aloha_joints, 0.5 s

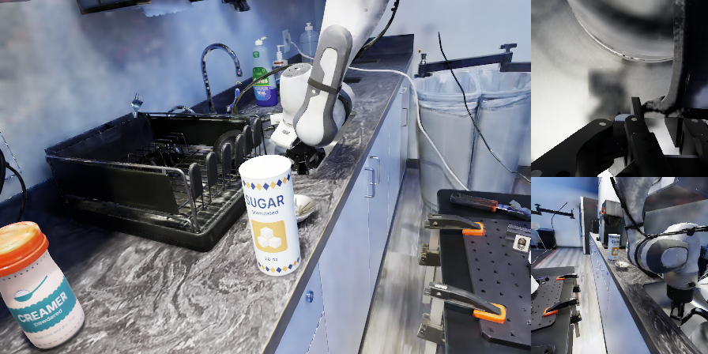R joints -14 39 -15 -118 -13 168 -125, 550 -319 -85, 11 -27 -96, -92 -38 1, 23. Camera 275 533 383, 38 -81 -46, -92 -36 -13
[-0.236, 0.686, -0.270, -2.054, -0.230, 2.939, -2.185, 0.27]

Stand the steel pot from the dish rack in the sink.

[-0.248, 0.680, -0.258, -2.055, -0.225, 2.938, -2.193, 0.50]
